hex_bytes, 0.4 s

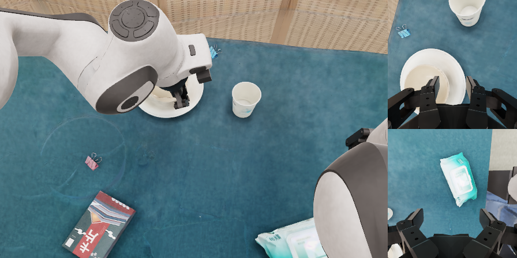R 231 488 122, 2 100 -1, -10 -1 -99, 85. L -28 653 418, 17 95 26, 21 22 -95, 41. Camera 788, 0 90 43, 100 0 0

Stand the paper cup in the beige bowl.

8008008008008008000009FE8C08647FF9015BA014
